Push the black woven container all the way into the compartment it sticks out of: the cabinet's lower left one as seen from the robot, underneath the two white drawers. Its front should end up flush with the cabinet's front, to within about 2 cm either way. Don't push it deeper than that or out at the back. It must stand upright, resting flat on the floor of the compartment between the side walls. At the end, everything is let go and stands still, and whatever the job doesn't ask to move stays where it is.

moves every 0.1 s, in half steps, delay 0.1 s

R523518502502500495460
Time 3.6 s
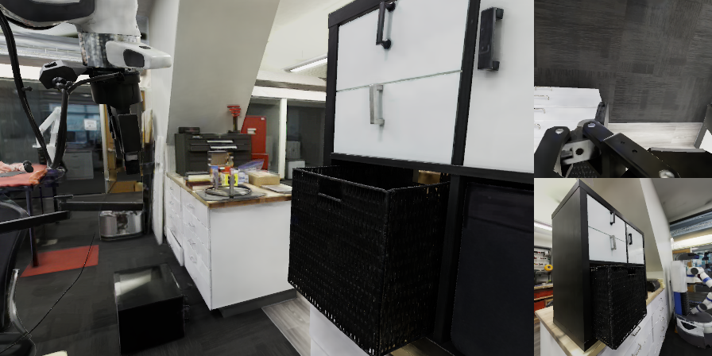C509 R437523386496597524444478580088e351476291

R548536503505502487460
R551538504505502487460
R565550501505502482460
R575552499505500479460
R588558497506500475460
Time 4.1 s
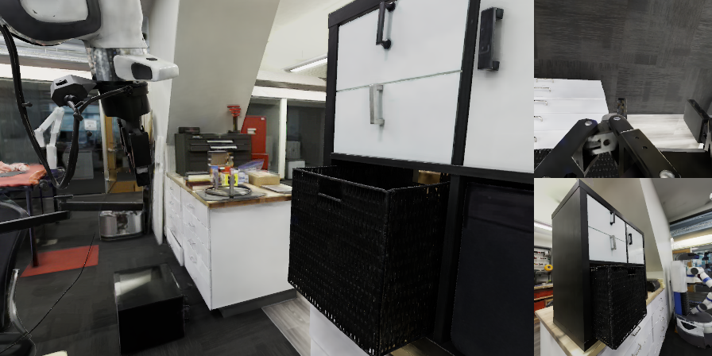C509 R446530388504596527445480581043e352476292

R569546495504500480460
R572548496504500480462
R575548499505500478471
R587554500505502473480
R569544495503500479490
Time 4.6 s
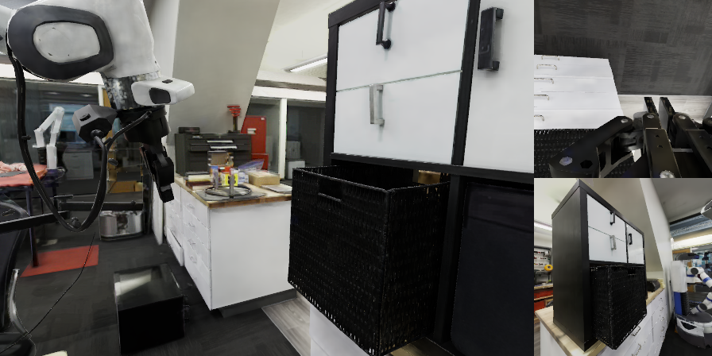C509 R456538389514594530444482581001e353474295

R569546495501500479500
R575546499503500479500
R587552500503502474500
R568544498501500479500
R571548499501500479500
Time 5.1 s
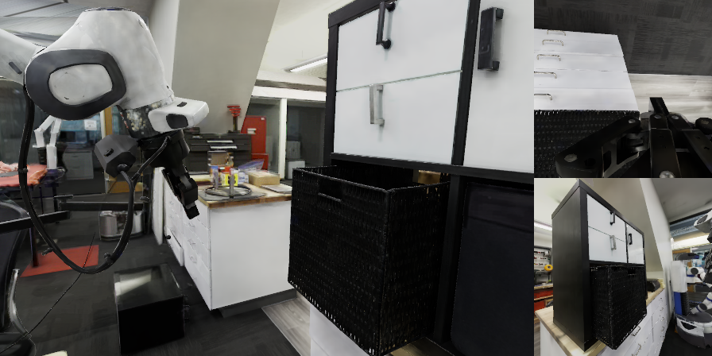C509 R468547390525591533444486582000e357470299

R576546500502500477500
R586552502503500474500
R569542500502500481500
R570546501502500481500
R576546505504500480500
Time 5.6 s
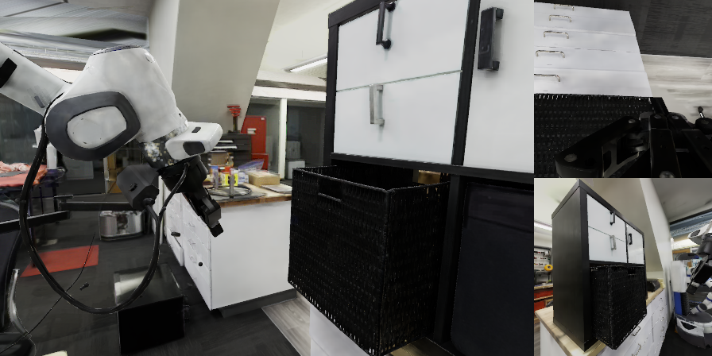C509 R479555391535587535444490582000e366465305

R588550506505500478500
R569542504503500483500
R571546509503500483500
R574546515506500481500
R584548521507500479500
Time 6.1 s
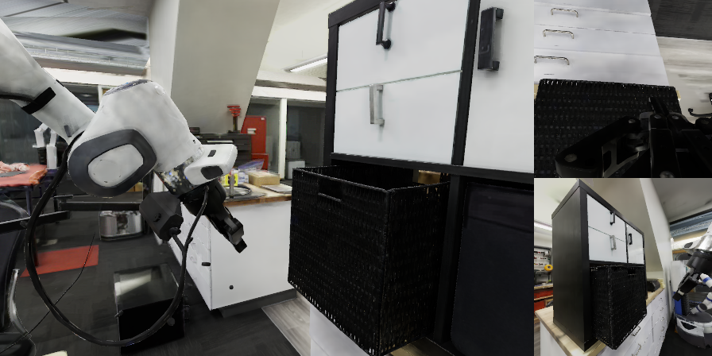C509 R491563392546581536444494583000e380460313

R568540516505500484500
R572542520503500483500
R576534523502500481500
R579530524504500480500
R576530523502500481500
